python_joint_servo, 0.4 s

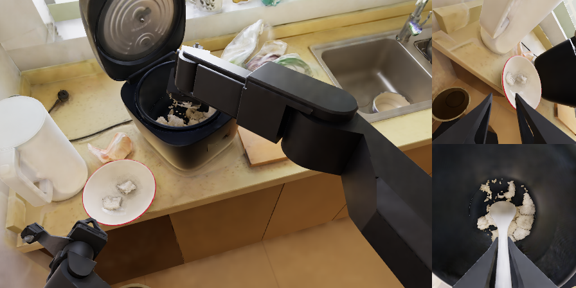R joints -78 -5 79 -34 -98 -57 55, 650 -6 171, 26 8 -96, -36 -92 -18, 16. L joints 0 -3 9 116 27 32 -60, 408 284 102, 78 0 -62, 42 -74 53, 40. Camera 113 71 773, 54 -15 -83, -27 -96 0
right.servo_j([-1.363, -0.088, 1.386, -0.600, -1.719, -1.002, 0.961])
right.gripper.move(0.016)
left.servo_j([-0.008, -0.059, 0.154, 2.025, 0.468, 0.554, -1.054])
left.gripper.move(0.040)

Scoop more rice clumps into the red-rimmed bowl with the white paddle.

right.servo_j([-1.364, -0.093, 1.387, -0.577, -1.721, -0.996, 0.966])
right.gripper.move(0.000)
